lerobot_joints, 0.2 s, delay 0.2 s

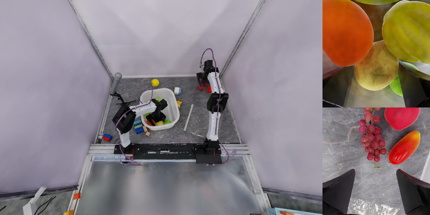R joints -2 138 137 -59 6 -11, 552 -345 126, 49 -12 -86, 9 -98 19, 77. L joints -45 107 72 -60 -1 -84, 197 65 42, -5 7 -100, 63 -77 -9, 79. Camera -165 11 957, 49 3 -87, 1 -100 -3
{"right_j1.pos": -1.9, "right_j2.pos": 138.1, "right_j3.pos": 136.8, "right_j4.pos": -59.1, "right_j5.pos": 6.2, "right_j6.pos": -11.0, "right_grip.pos": 91, "left_j1.pos": -44.6, "left_j2.pos": 106.9, "left_j3.pos": 72.2, "left_j4.pos": -60.2, "left_j5.pos": -1.3, "left_j6.pos": -84.3, "left_grip.pos": 94}

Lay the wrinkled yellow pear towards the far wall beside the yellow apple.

{"right_j1.pos": -1.9, "right_j2.pos": 138.1, "right_j3.pos": 136.8, "right_j4.pos": -59.1, "right_j5.pos": 6.2, "right_j6.pos": -11.0, "right_grip.pos": 91, "left_j1.pos": -44.7, "left_j2.pos": 107.5, "left_j3.pos": 72.1, "left_j4.pos": -60.8, "left_j5.pos": -1.2, "left_j6.pos": -84.6, "left_grip.pos": 93}
